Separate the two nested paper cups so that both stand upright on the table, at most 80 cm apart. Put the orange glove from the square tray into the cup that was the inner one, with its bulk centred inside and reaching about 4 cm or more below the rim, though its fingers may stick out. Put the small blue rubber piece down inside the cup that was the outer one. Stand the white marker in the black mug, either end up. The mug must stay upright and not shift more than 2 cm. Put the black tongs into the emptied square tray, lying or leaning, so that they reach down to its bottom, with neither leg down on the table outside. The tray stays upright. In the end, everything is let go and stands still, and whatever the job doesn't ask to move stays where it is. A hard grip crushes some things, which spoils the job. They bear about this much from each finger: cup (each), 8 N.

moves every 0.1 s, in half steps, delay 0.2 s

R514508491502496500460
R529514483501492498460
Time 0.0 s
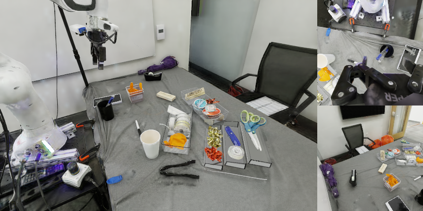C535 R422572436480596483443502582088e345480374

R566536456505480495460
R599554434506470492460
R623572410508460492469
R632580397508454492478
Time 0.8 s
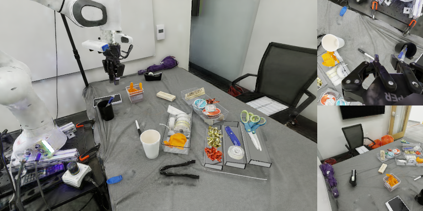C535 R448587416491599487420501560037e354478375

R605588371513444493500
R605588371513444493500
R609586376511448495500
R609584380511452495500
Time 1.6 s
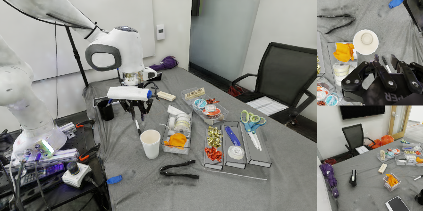C535 R477612379499600500401499514037e380479381

R546520477501490498500
R530508489501494498500
R521500493
R516496496
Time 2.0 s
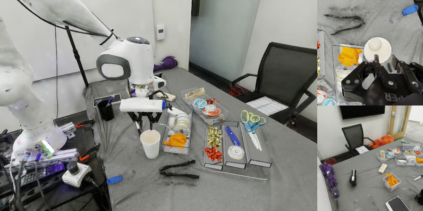C535 R482616375498600499400498509037e388481384

R514494497
R514494497
R512496497
R507498496
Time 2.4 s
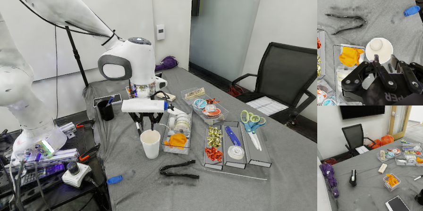C535 R483616375499600500400499508037e389481384

R503502497
hold
hold
hold
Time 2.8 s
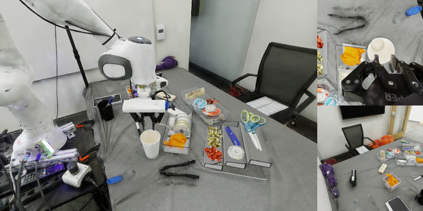C535 R484616375500600500400500508037e389481384

hold
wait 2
R500512502
R500524502
R499542502
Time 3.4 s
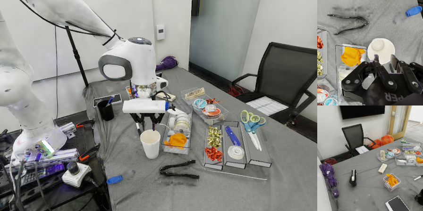C535 R484616375500600500400500508037e390482385

R496556501
R495566503
R493570504
R493560504
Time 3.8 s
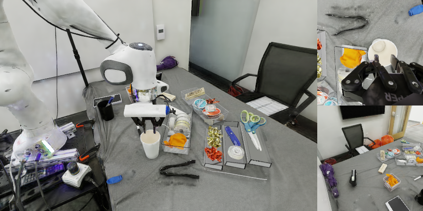C535 R484623374500600500400500508037e395483387

R495548503
R495528503500498500512
R497514505500498500512
R497502507502500500510
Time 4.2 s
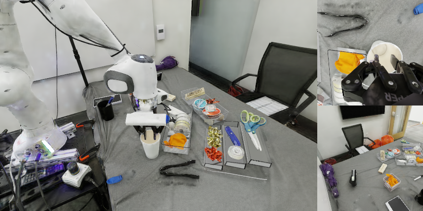C535 R484631374499600499400499508043e399486389

R497498507
R497498507
R497498507
R497498507
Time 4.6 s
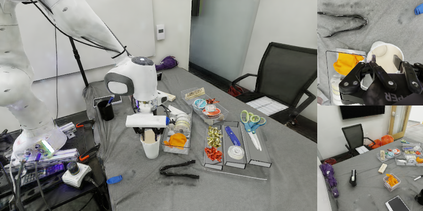C535 R484631374499600500400499508049e400486389

R497498505
R497496505
R497496503
R498496500
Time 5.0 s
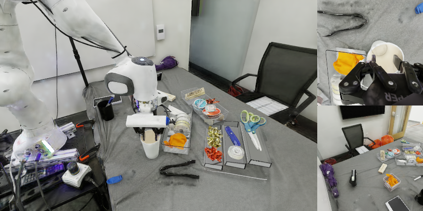C535 R484631375499600500400499508049e400486389

R498502500
R498508500
R498516500
R498524499
R498530499
R497534497
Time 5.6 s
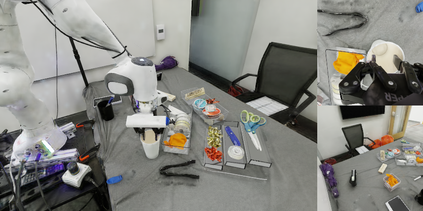C535 R484632375500600501400500508049e401486389

R499530496
R499524496
R497510497
R497498497
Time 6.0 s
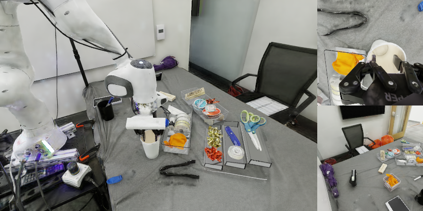C535 R484633375501600502400500508049e401487389

R497482497
R497468497
R495438497
R493414496
R489390498
R487372499
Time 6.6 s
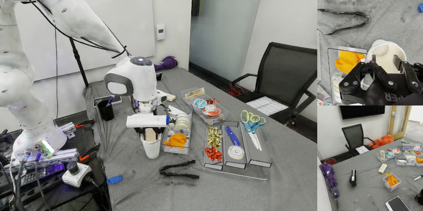C535 R485628375502600501400501507049e397485387

R486374501
R484382500
R483412498497502505500
R485438497495502505500
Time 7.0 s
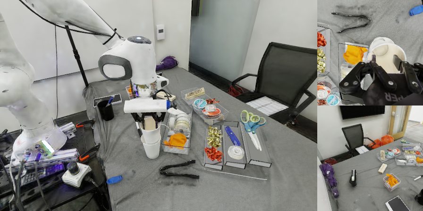C535 R486611375502600502400502506049e387481383

R485468495495504505500
R486486495494504508500
R488498494494504508500
R488500494494504508500
